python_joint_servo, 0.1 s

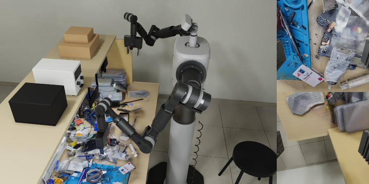R joints -35 52 71 -111 74 139 -30, 435 -397 343, 3 4 -100, 98 -20 2, 80. L joints -111 -90 103 -109 -4 131 -15, 482 439 118, -1 2 -100, 0 -100 -2, 80. Camera 111 1552 1314, 12 -82 -56, -99 -14 0
right.servo_j([-0.606, 0.913, 1.236, -1.946, 1.284, 2.418, -0.528])
right.gripper.move(0.080)
left.servo_j([-1.945, -1.574, 1.791, -1.902, -0.077, 2.278, -0.254])
left.gripper.move(0.080)

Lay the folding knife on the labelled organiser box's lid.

right.servo_j([-0.667, 0.967, 1.167, -2.002, 1.206, 2.309, -0.292])
